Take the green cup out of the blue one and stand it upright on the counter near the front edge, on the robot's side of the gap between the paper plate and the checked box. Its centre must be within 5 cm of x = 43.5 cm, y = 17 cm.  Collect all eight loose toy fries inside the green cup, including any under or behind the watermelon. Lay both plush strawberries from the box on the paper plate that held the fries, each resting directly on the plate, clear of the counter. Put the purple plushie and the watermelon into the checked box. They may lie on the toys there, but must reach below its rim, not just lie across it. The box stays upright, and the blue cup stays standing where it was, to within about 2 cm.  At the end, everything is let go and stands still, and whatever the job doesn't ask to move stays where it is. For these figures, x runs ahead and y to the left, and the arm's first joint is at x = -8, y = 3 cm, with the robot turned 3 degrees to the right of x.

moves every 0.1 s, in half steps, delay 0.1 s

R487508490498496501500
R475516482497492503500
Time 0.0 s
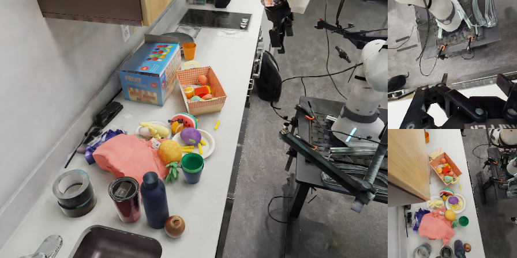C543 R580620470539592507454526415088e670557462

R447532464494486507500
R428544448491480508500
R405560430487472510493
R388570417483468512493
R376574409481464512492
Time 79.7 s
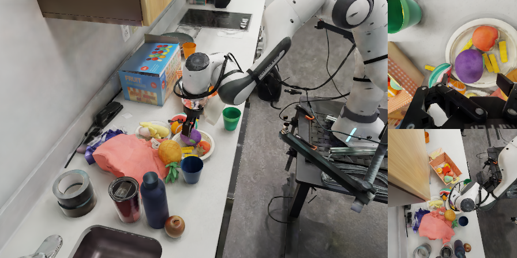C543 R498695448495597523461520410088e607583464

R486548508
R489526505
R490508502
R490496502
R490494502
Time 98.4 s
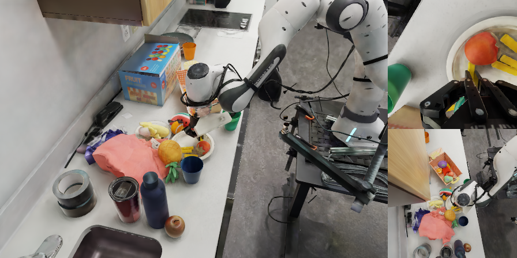C543 R505708450502599514413509452011e607584465

R554410555483444501490
R606416565481434502490
R643422574480434504490
R668434576481432506490
R682442574482432508490
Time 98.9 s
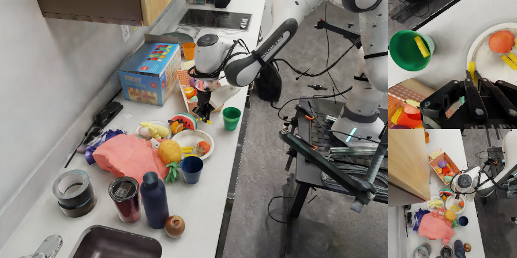C543 R514692461500600503434503425011e620572472

R657466561482430510490
R627488548485430511490
R578510530491448510490
R537524515495466509490
R519526505499482507490
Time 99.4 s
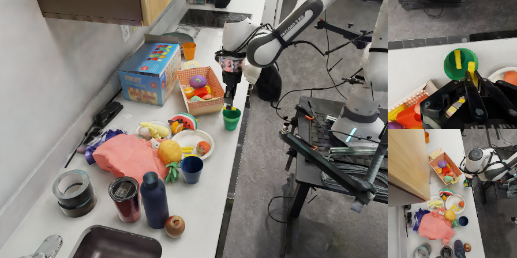C543 R537687470500599490470490405011e639562472

R513524501501490506490
R510518502501496506490
R506512504501498506490
R502508506501500506490
R501506506501500506490
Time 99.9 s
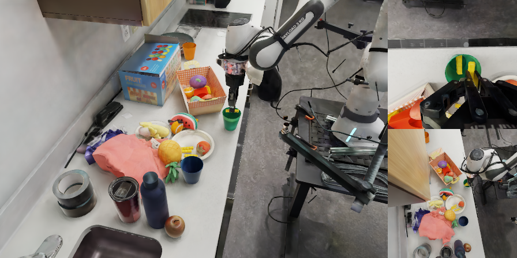C543 R539690470500599489476489404011e640561472

R501506506502500506490
R501506506502500506490
R502518506
R502528506
R502538504
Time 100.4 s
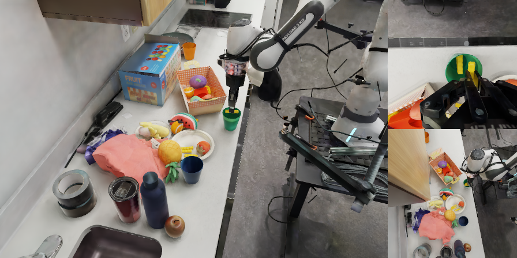C543 R539691470498599489476489404011e640561473

R499546503
R497550503
R495550504
R493538505
R493524505
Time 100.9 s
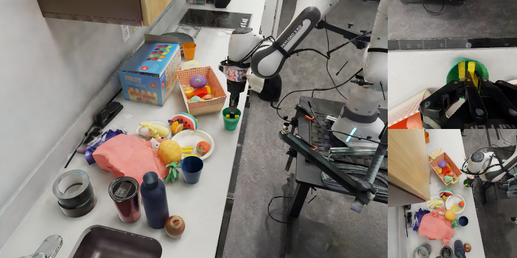C543 R540698470497599488475488404011e637563474

R493512505502500499514
R493506505502500499507
R493504505503500501507
R493504505
R495504504
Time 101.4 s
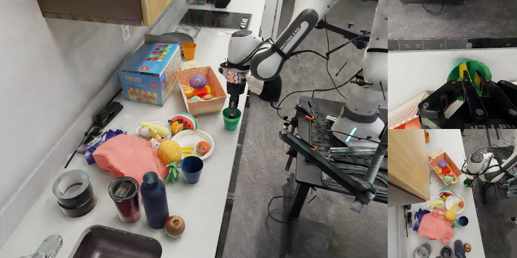C543 R540700470497599488475488404018e635563475

R497504503
R496504502
R496502502
hold
hold
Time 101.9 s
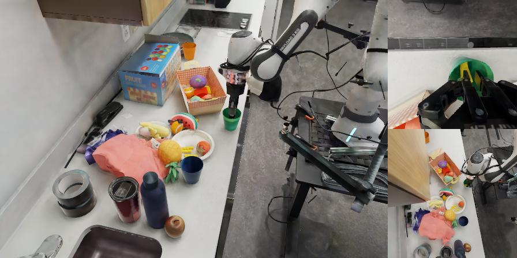C543 R539701470497599489476489404018e635563475

hold
hold
hold
hold
hold
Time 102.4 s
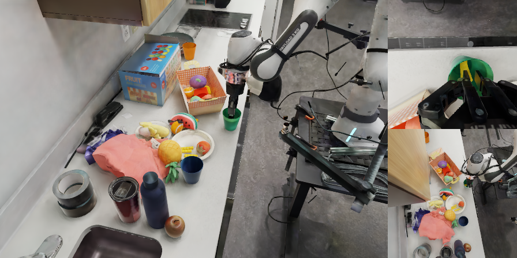C543 R539700471497599489475489404018e635563475

hold
R504482500
R509462501
R512434502
R516408502
R497410488503492497513
R480424474504486498513
R447458447506482498521
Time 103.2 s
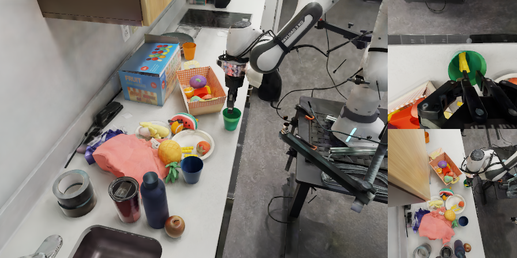C543 R537691471497600491476490403025e638562473

R419488428505480496512
R391516407504482494519
R367536394504482494512
R355550390504482494522
R348556389503480492516
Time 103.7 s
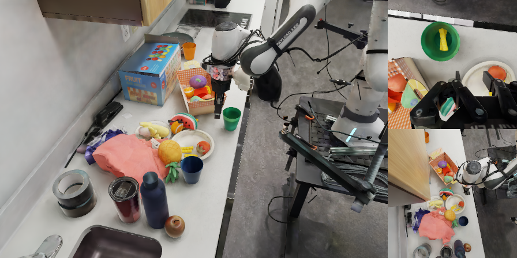C543 R521688458497600496488496401049e628567473

R359552399503482492521
R369546412504484494515
R396534434504488494510
R418524450504490494500
R448512470503494497500
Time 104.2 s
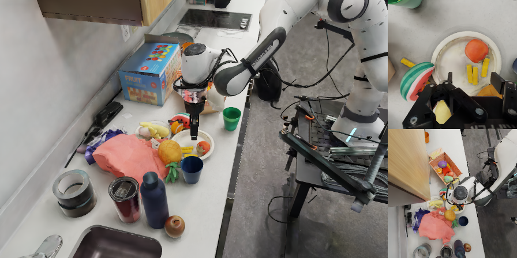C543 R499696441499600498499498400073e607583471

R471502482
R487496490
R498494494
R501492493
R503494492
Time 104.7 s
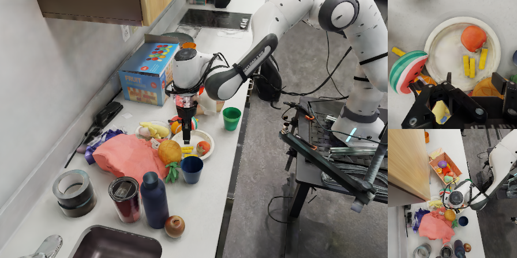C543 R493698439499600499500499400075e602589469

R503496492
R504498494
hold
hold
hold
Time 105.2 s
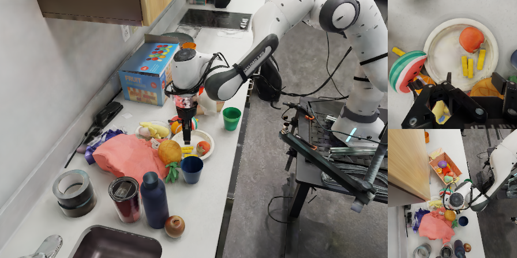C543 R493697438500600500501500400075e602589468

hold
hold
hold
hold
R501514497499498498463
R498528496499496498463
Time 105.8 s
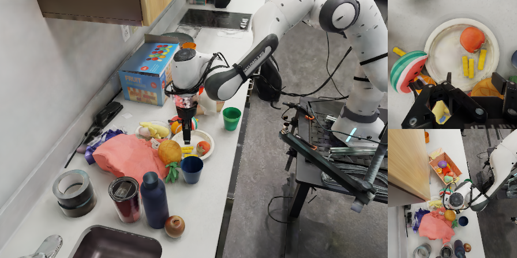C543 R493697439500600500501500400074e602589468

R498550496499496498467
R497566497498496501475
R492566497499498503484
R488558498500498504494
R488536498
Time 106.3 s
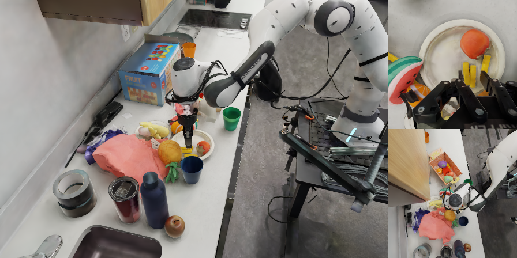C543 R495706438503600499501499400038e600593468

R487516499502498506500
R485504500502498506500
R486498502502498506500
R487498501502498506500
R488500503502498506500
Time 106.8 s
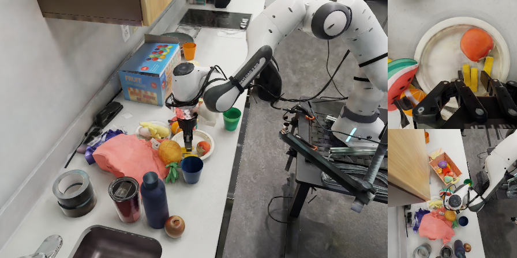C543 R495710438503600499502499400039e598595468

R490502502
R494502501
hold
hold
hold
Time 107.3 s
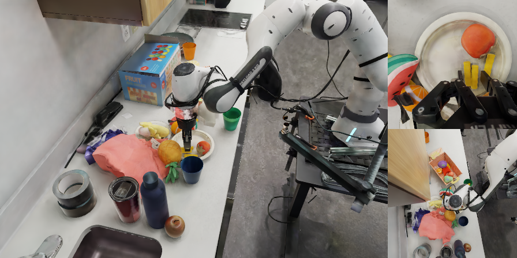C543 R493710438501600500503500400039e598595468

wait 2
R503508501
R503516503
R505522502
R506526504
R507520501
R507510501
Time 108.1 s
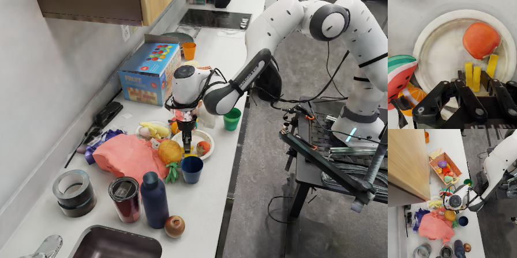C543 R493713438500600500503500400039e598596468

R506504499500500500462
R506498499500500500462
R506498499500500500465
R506498499500500500474
R506498499500500500478
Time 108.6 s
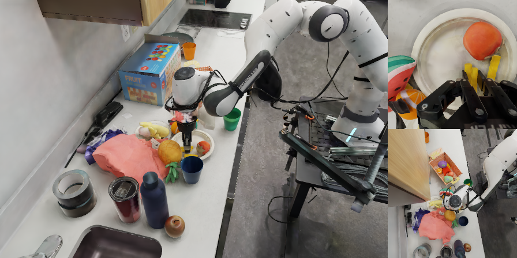C543 R493714438500600500503500400023e597597468

R507498501500500500478
R507498501500500500478
R507498501
R507498501
R507498501
R505498502
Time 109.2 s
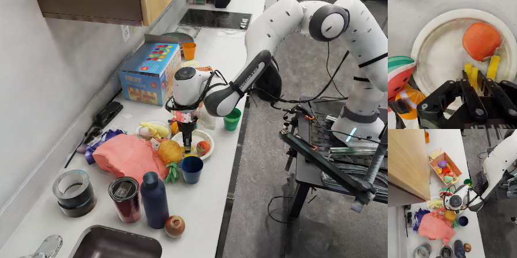C543 R493714438500600500503500400023e597596468

R503494503
R501488502
R499488503
R498488501
R498490501
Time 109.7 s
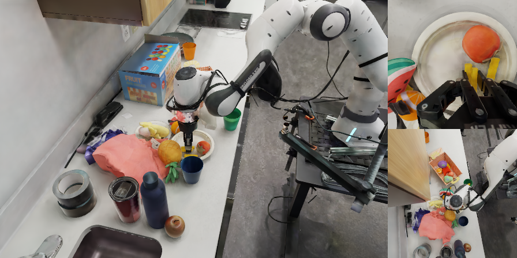C543 R494713438500600500503500400023e598595468

R498492501
R498494501
R500496500
hold
hold
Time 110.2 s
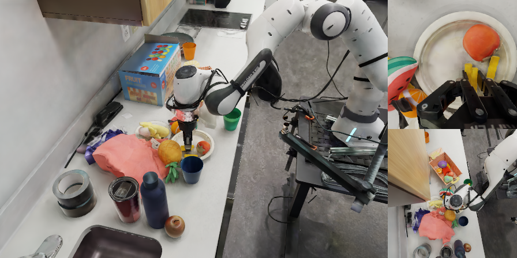C543 R494712439500600500503500400023e598595468

hold
R502480499
R501462497
R509430505500506489490
R520404511500512480490
R549394533501518471490
R575394553501520467490
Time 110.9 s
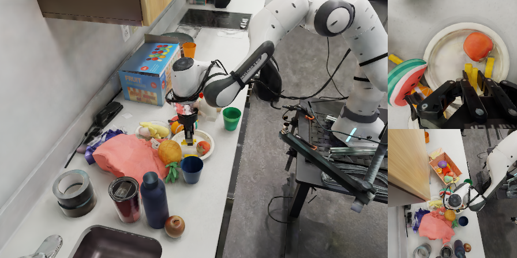C543 R497703441507600502500502400023e601591469

R603414573499520468490
R621432585498520470490
R639450591499518472490
R650460592500516474490
R651468588498514475490
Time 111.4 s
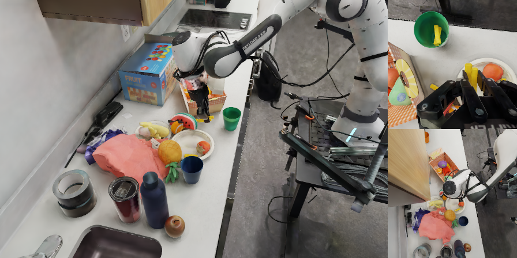C543 R516688457527596501487505401023e609581473

R646472583499512477490
R623486569499514477490
R601500557498514475490
R557516532498512479490
R521528513496508486490
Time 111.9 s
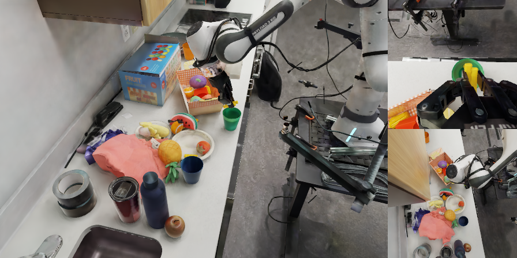C543 R540684472544590500478511403023e619573477

R504528498497504493490
R499528492497504497490
R496522491
R492516491
R488512492
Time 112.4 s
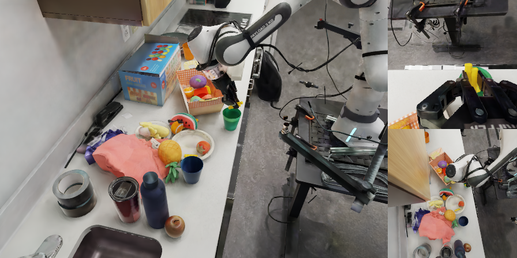C543 R544687474549587499476512404023e619573478

R485510491
R483510492
R483510492
R484520494
R485530496
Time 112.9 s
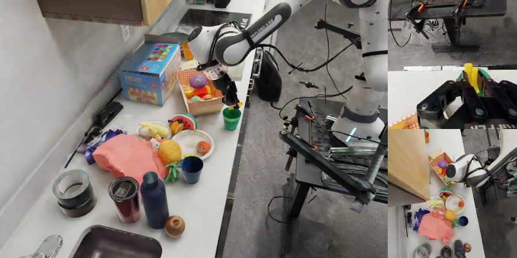C543 R545687473549587498476511404023e619573478

R488538498
R490544498
R491544499
R494542501
R494528501
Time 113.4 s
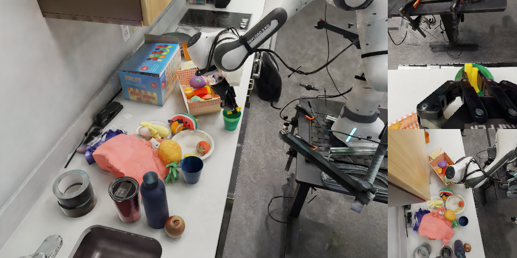C543 R543693473549587496475510404023e616575478

R494516502
R494508502501498502514
R494504502501498502507
R494502502501498502507
R494502502
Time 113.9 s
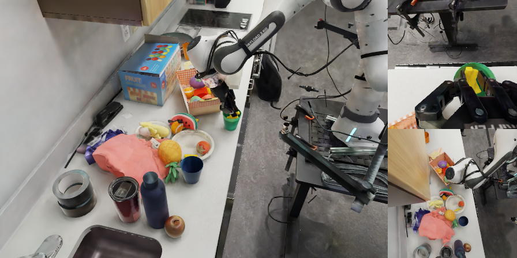C543 R543696472549587496475510404029e615577479

R497502503
R497502503
hold
hold
hold
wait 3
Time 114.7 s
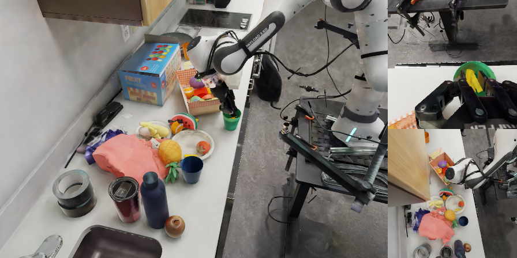C543 R543696473548588496475510404029e615577479

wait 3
R500482500
R499466498
R492446497498498505500
R489428494498496510500
R469434474493494518509
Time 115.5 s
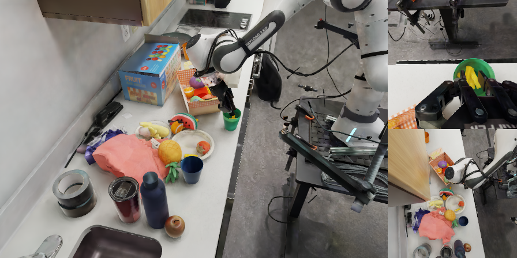C543 R540694473546589497476509403029e615576478

R453446451488492527509
R428472418485492530512
R411496399483494531505
R399516382483494531509
R388528376482494529505
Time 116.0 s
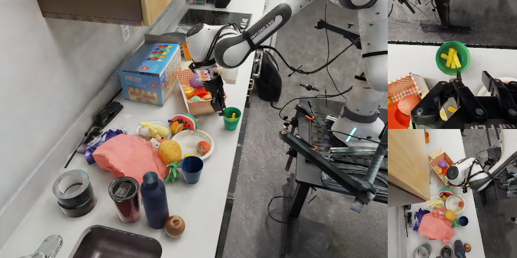C543 R527688463529596495481500402044e617574476

R381538375481494532510
R377542376479494533506
R389538389480496530509
R399532402481496528500
R422522425483498520506
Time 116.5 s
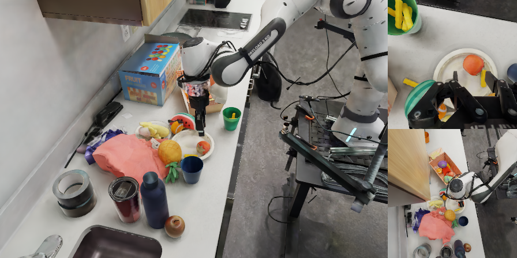C543 R506695441508599487490488401057e610581473

R439514444487498516500
R462504466491498508500
R479498481493500503500
R488494488494500502500
R492494492
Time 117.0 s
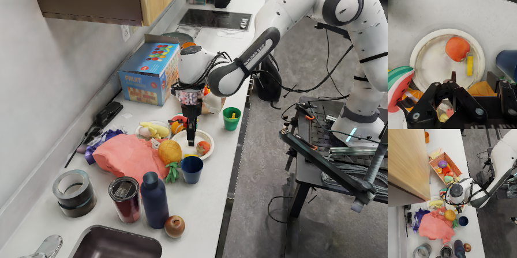C543 R498698434499599483493483402060e605585471

R496494491
R499496492
R499496492
R499498494
hold
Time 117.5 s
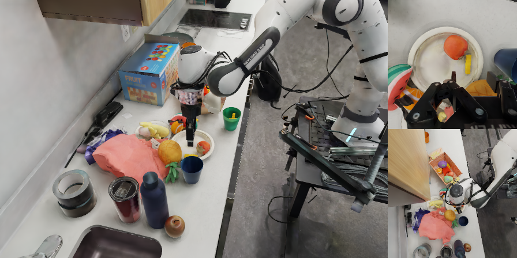C543 R497697433499598482494482402060e605586471

hold
hold
hold
hold
hold
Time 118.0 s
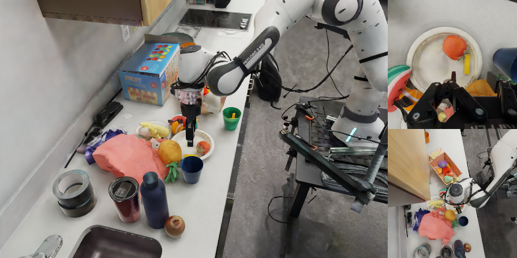C543 R497697432499598481493481402060e605586472

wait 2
R501514497500500500463
R502528495500498500463
R502550490500498500463
R502568488500498500472
R502568488502498499481
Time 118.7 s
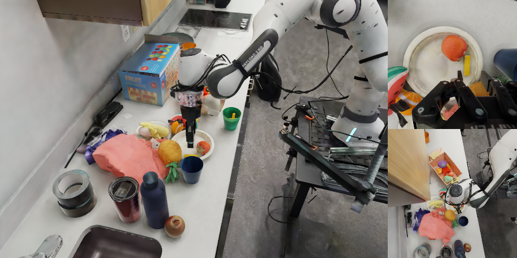C543 R497701432499598480493480402035e604587472

R502562488502498499490
R500540496
R498518501
R495504504507500501500
R496498506507500501500
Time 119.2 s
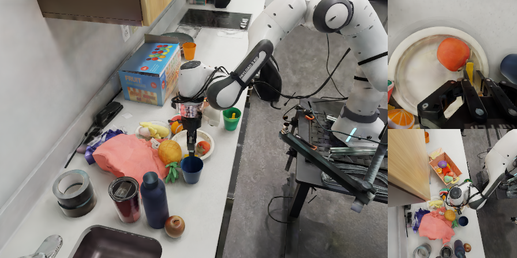C543 R498710429500597478493478403020e600592472

R496498506507500501500
R499500507507500501500
R499502509507500501500
R501502508
R502500506
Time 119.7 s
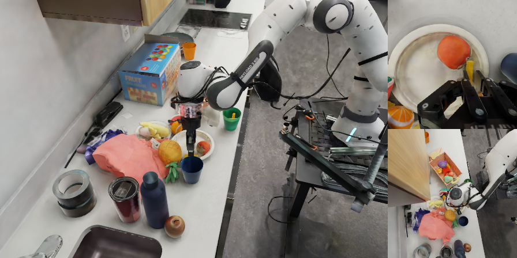C543 R497710429499598479495479402020e600592471

R502498504
R501496502
R501496502
R503496501
R503496501
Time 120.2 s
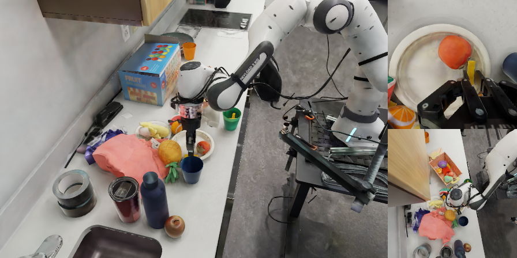C543 R497710430499598481494481402020e600592471

R503496501
R503498501
R504498500
R504500500
R504500500
R504502500
R504502500
R504502500
R504500500
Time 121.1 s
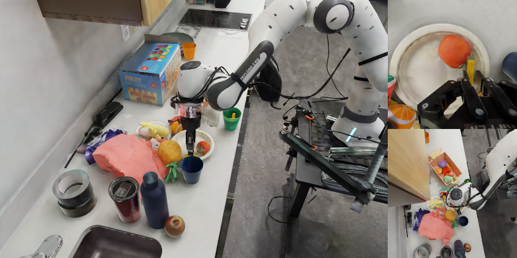C543 R497710430499598481494481402020e600592471

hold
hold
hold
hold
hold
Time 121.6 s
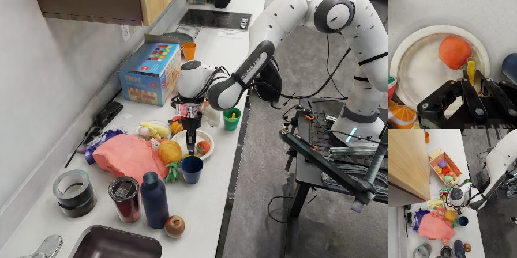C543 R497710430499598481494481402020e601591471

hold
R499508498
R499514498
R498520496
R496524495
R494522496
R493518494
R491516493
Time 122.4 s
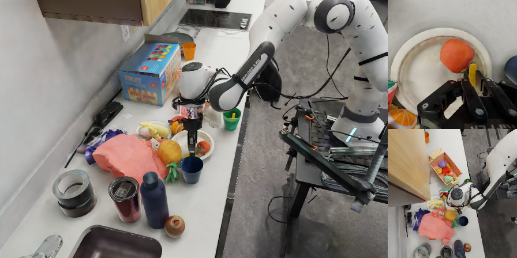C543 R498711430499598481494481402020e601591471

R491514493
R489514496502500499500
R489514500506500499500
R490514502513500499500
R490512507515500500500
R491512510519500498500
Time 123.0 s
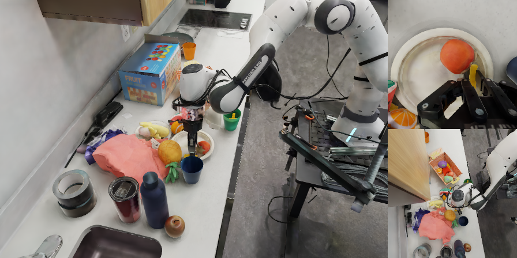C543 R498712430499599485494485401020e600591470

R496514515520500496500
R497514514515500496500
R499514513511500495500
R499514513507500495500
R499514513504500494500
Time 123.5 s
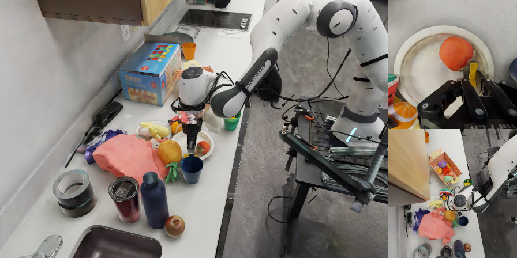C543 R497712430498600493494493400020e600592466

R501514513504500494500
R501516513502500495500
R500516511502498495500
R501516508
R501516508
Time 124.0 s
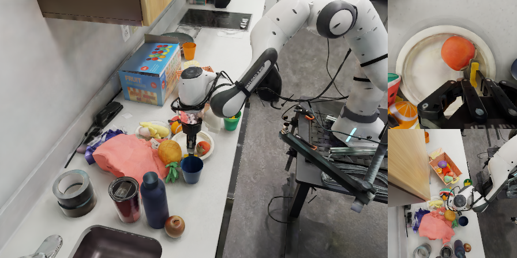C543 R497712431499600494493494400020e600592466

R501514506
R501514506
R501514506
R502514504
R501514502497498497500
R500514500495498498500
R499514498490498498506
R499514494488498498506
R499514492484498498507
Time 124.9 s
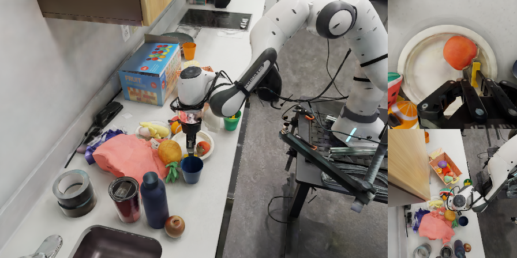C543 R497712432499600494493494400024e600592466

R500512485482498499500
R500512485482498499500
R499510483485498500500
R498510481487498501500
R498510481489498500500
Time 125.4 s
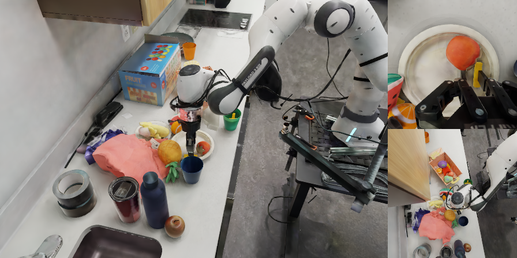C543 R497712433500600490493490401029e600592468

R498510481490498502500
R498510481490498502500
R499510483490498502500
R499510483490498502500
R500502485489498500500
R501494487487498501500
R499492483487498501493
R498490479487498501493
R498490481487498501494
R499492483490498502500
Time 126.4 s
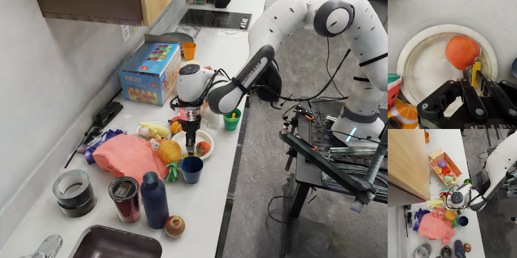C543 R497712432500599489493489401022e600593468

R499492483490498502500
R499492483490498502500
R499492483490498502500
R499492483490498502500
R500492485490498502500
R499492487494498502500
R499492494
